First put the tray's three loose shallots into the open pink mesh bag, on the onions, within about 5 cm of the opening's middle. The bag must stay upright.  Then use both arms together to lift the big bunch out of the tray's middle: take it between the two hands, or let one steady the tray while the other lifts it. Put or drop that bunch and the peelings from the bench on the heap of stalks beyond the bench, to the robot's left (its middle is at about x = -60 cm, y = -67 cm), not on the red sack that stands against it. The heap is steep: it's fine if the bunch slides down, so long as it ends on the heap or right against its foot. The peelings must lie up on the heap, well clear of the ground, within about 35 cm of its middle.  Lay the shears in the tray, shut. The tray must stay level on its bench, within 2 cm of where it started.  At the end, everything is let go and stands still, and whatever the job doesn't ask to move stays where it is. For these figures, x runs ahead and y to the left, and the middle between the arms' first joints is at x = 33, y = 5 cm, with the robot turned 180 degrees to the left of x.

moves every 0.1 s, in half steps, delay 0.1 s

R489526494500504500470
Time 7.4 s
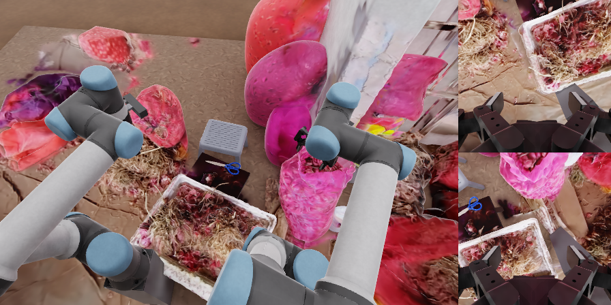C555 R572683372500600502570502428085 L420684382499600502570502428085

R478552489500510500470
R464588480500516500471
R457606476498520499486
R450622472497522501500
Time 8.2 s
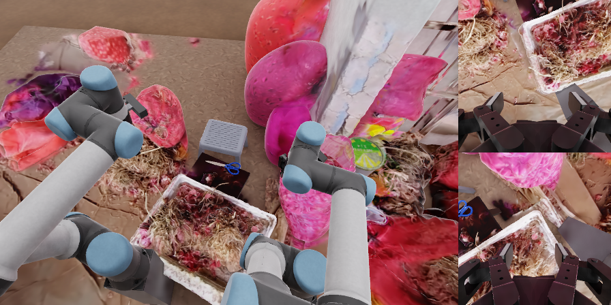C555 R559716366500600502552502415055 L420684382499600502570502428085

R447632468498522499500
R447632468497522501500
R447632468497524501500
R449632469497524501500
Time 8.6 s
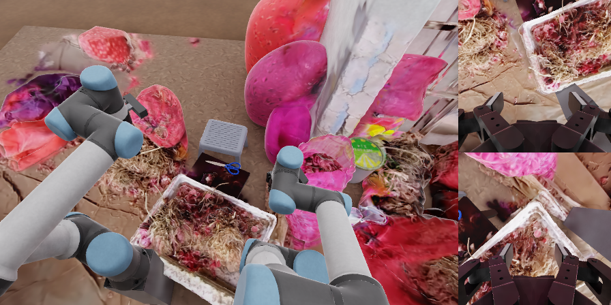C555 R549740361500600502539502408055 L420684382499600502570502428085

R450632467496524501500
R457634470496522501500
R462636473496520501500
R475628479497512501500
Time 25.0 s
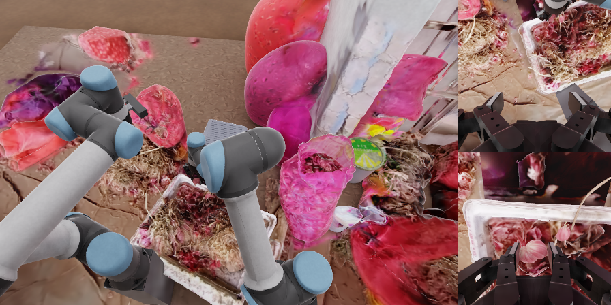C555 R470785405496599490593500463036 L420684382499600502570502428085

R642424501506468500490
R644426502506468500490
R644428504504470499490
R644428502504470499490
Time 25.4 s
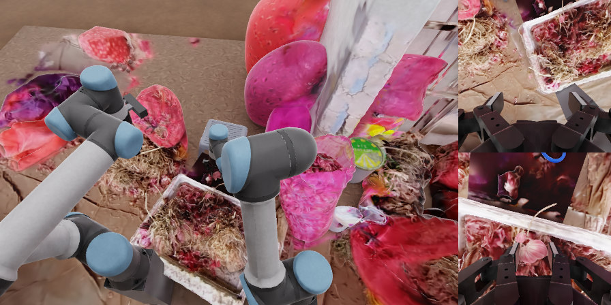C555 R495771405497600492599501483036 L420684382499600502570502428085

R645428500506470500490
R645428500506468500490
R643428499506470500490
R643428499504470499490
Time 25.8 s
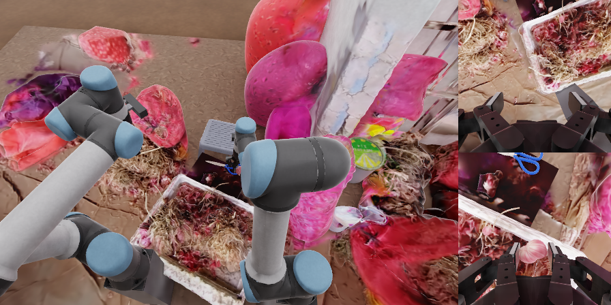C555 R521758405499600495600501503036 L420684382499600502570502428085

R645430500504470499490
R646432503504468499490
R649438508506468500490
R649444512506468500490
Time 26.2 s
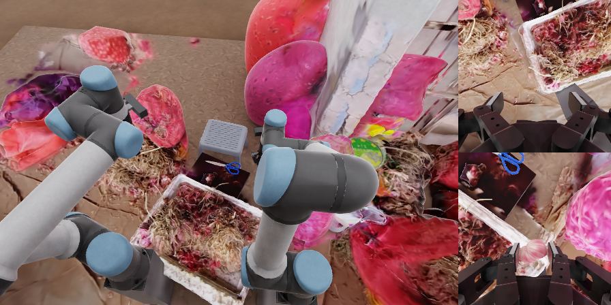C555 R548745406500600498597501523036 L420684382499600502570502428085

R651456521504478499490
R651462527503486499490
R651474540
R652482544
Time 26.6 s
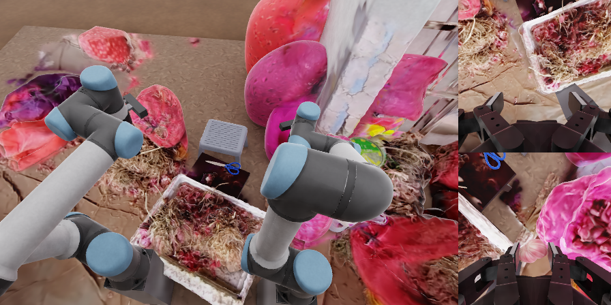C555 R575737410500600500593500536036 L420684382499600502570502428085

R651492553
R651496554
R642514554
R635530550
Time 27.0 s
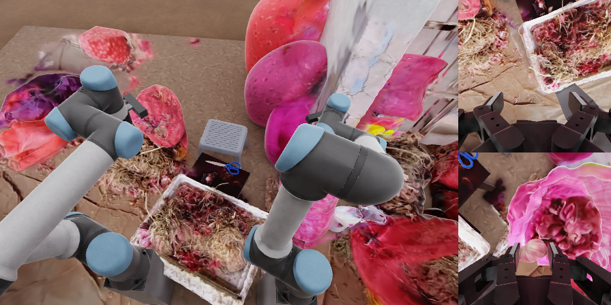C555 R602735419500600501593500536036 L420684382499600502570502428085

R598564535
R566588523
R529610509
R513616504
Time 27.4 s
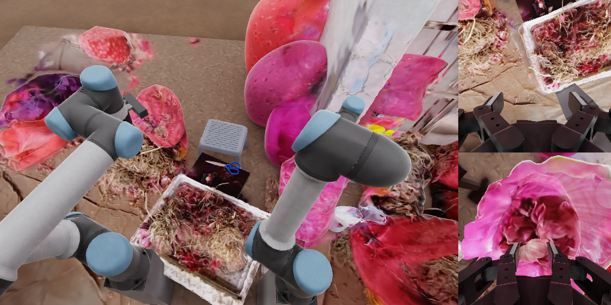C555 R619747426500600501593499536036 L420684382499600502570502428085

R503614499
R501610498
R501586496
R499566497
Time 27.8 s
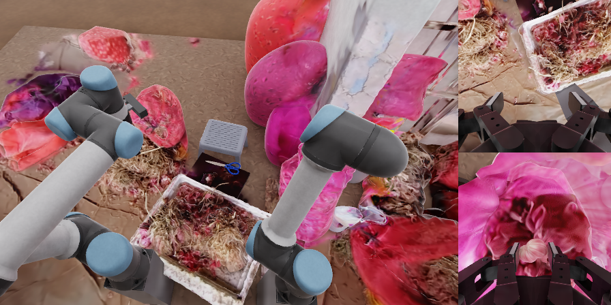C555 R620767426500600501593499536036 L420684382499600502570502428085

R499544497
R499540497
R499524496
R499514496
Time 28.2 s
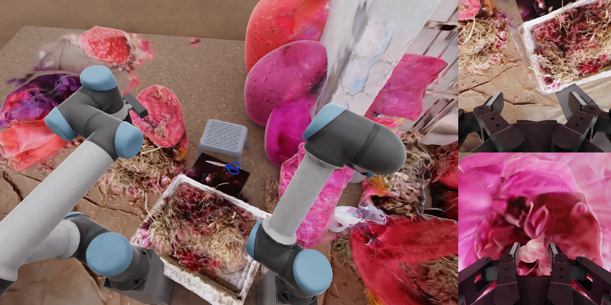C555 R620775426500600501593499536036 L420684382499600502570502428085

R499504497
hold
R501504498
hold
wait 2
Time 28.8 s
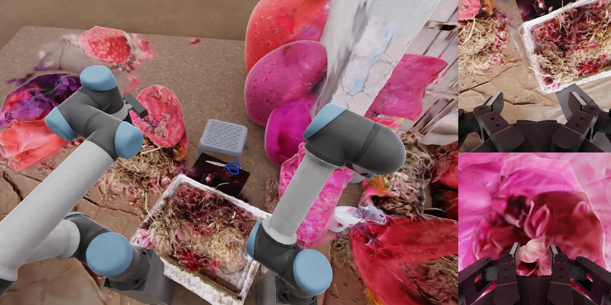C555 R620776426500600501593500536036 L420684382499600502570502428085

hold
R501500498500500500520
R500500500500500500520
R500498500500500500520
R500496500500500500514
